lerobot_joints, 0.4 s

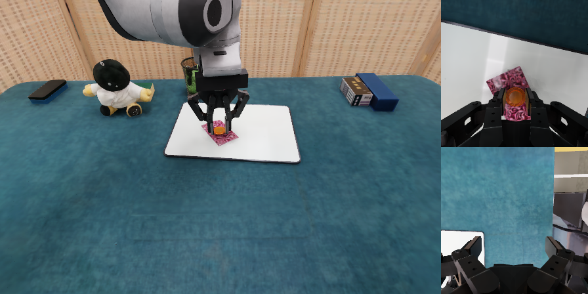R joints 1 -40 -1 -153 -1 113 45, 337 -255 310, 2 1 -100, -100 0 -2, 85. L joints -12 32 -10 -115 7 145 98, 555 19 34, -3 -1 -100, -18 98 -1, 27. Camera 107 -14 368, 75 5 -66, 6 -100 -1
{"right_j1.pos": 0.6, "right_j2.pos": -40.4, "right_j3.pos": -1.1, "right_j4.pos": -152.8, "right_j5.pos": -0.5, "right_j6.pos": 113.4, "right_j7.pos": 44.8, "right_grip.pos": 100, "left_j1.pos": -11.9, "left_j2.pos": 32.4, "left_j3.pos": -10.2, "left_j4.pos": -114.5, "left_j5.pos": 7.1, "left_j6.pos": 144.9, "left_j7.pos": 98.1, "left_grip.pos": 31}

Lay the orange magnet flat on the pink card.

{"right_j1.pos": 0.6, "right_j2.pos": -40.4, "right_j3.pos": -1.1, "right_j4.pos": -152.8, "right_j5.pos": -0.5, "right_j6.pos": 113.4, "right_j7.pos": 44.8, "right_grip.pos": 100, "left_j1.pos": -13.1, "left_j2.pos": 33.1, "left_j3.pos": -9.0, "left_j4.pos": -113.7, "left_j5.pos": 9.4, "left_j6.pos": 146.1, "left_j7.pos": 96.8, "left_grip.pos": 31}
